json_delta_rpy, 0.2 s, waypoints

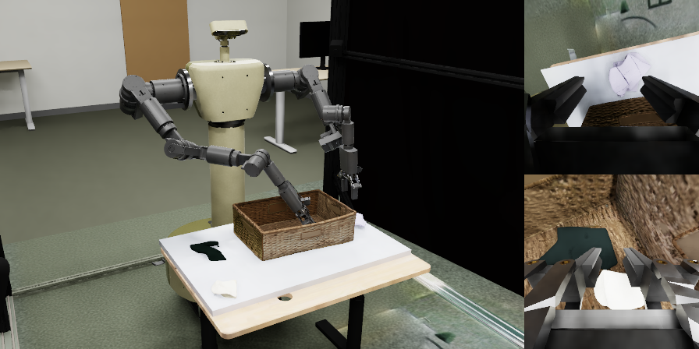R 519 118 49, 28 50 -82, 87 -49 0, 31. L 441 343 111, 2 9 -100, 98 -20 0, 75. Camera 1909 -836 874, -83 44 -34, 47 88 0

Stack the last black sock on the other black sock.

{"right": {"position": {"x": 3.0, "y": 6.1, "z": -8.9}, "rotation": {"roll": 0.0, "pitch": -0.1, "yaw": -0.4}, "grip": 0.42}, "left": {"position": {"x": -0.1, "y": 0.2, "z": -0.1}, "rotation": {"roll": 0.0, "pitch": 0.0, "yaw": -0.1}, "grip": 1.00}}
